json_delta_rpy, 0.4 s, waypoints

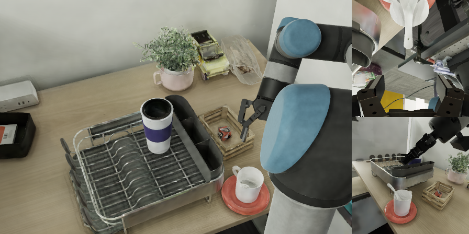R 427 -79 233, -45 50 -74, -76 -64 2, 62. Camera -48 353 972, 63 -28 -73, -40 -92 0

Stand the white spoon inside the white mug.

{"arm": {"position": {"x": -0.1, "y": 0.0, "z": 29.4}, "grip": 0.80}}
